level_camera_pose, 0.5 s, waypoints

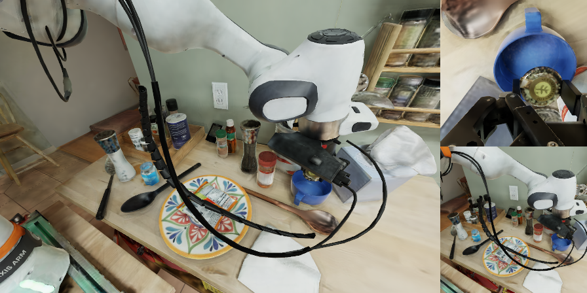R 233 358 343, 21 97 15, -57 0 82, 51. Camera 449, -5 59 81, 100 8 0
R558590336521597515443500582051

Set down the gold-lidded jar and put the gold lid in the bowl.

R561604337521597514443500582010
